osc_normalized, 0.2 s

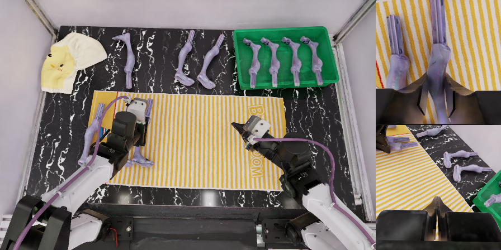R 302 -102 175, 65 73 -21, 76 -60 25, 0. L 322 199 41, 68 -19 -71, -24 -97 3, 26. Camera 63 40 911, 31 0 -95, 1 -100 1

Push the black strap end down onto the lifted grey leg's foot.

[0.000, 0.004, 0.000, -0.003, -0.001, -0.008, 1.00, 0.002, -0.001, 0.001, 0.000, 0.000, 0.000, 1.00]
